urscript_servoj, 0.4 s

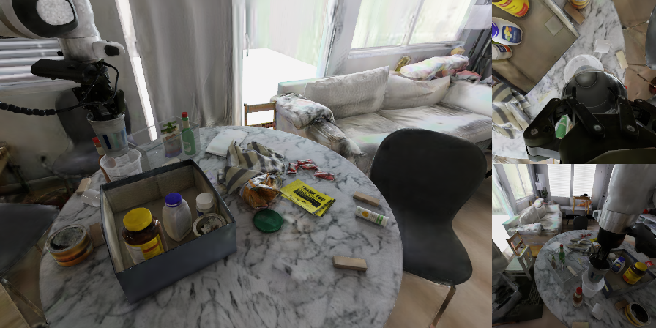R joints 61 0 -43 -121 -1 122 -1, 519 168 258, -1 0 -100, -33 94 0, 56. Camera 230 -506 551, 67 47 -57, 57 -82 0
servoj([1.0567, -0.0076, -0.7423, -2.1127, -0.0120, 2.1349, -0.0247])
rq_move(92)

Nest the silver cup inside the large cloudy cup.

servoj([1.0287, 0.1263, -0.7228, -2.1831, 0.1026, 2.3119, -0.1128])
rq_move(0)
